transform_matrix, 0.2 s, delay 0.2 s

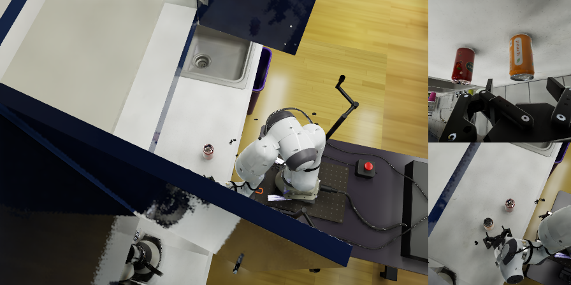R 456 139 131, 53 -55 -64, 69 72 -5, 88. Camera 271 525 1711, 9 -36 -93, -97 -24 0
matrix: -0.495 0.688 0.531 0.456 0.416 0.724 -0.550 0.139 -0.763 -0.051 -0.645 0.131; gripper: 0.088

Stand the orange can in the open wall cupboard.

matrix: -0.473 0.682 0.558 0.462 0.440 0.732 -0.521 0.150 -0.763 -0.001 -0.646 0.128
